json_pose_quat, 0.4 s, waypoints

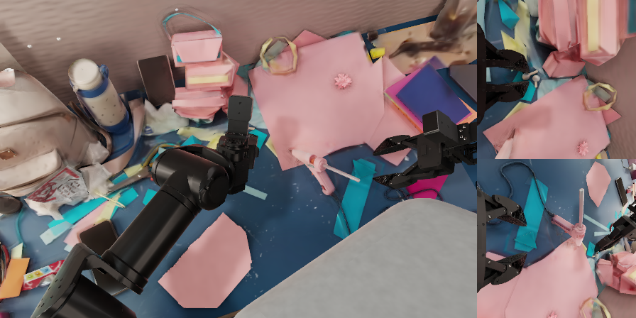R 342 -340 45, 27 55 -79, 90 -44 0, 57. L 523 -73 15, 57 -29 -77, -44 -90 1, 19. Camera 151 58 873, 34 -11 -93, -31 -95 0
{"right": {"position": [0.342, -0.340, 0.045], "rotation": [0.170, -0.803, -0.501, -0.273], "gripper": 0.057}, "left": {"position": [0.523, -0.073, 0.015], "rotation": [0.081, 0.917, -0.211, 0.329], "gripper": 0.019}}

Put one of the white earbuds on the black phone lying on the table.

{"right": {"rotation": [0.170, -0.803, -0.502, -0.274], "gripper": 0.058}, "left": {"position": [0.525, -0.070, 0.015], "rotation": [0.075, 0.915, -0.215, 0.332], "gripper": 0.011}}
